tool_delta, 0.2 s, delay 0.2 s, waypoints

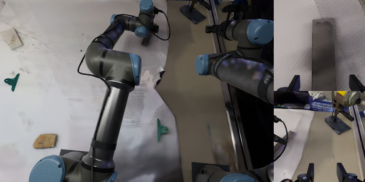R 368 568 592, -7 64 76, 100 0 9, 40. L 84 856 858, 14 93 33, 93 0 -38, 80. Camera 897, -1 92 40, 100 1 0

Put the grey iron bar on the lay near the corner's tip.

R500500499500501500501 L473495402499500500499
